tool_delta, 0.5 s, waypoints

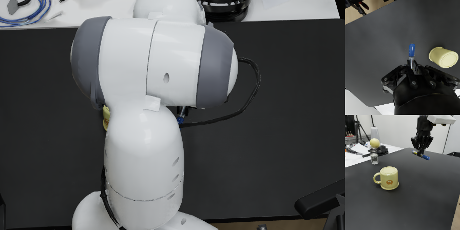R 27 1099 870, 0 100 2, -96 -1 28, 17. Camera 1241, 0 79 61, 100 0 0

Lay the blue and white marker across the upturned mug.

R486650499501502500483
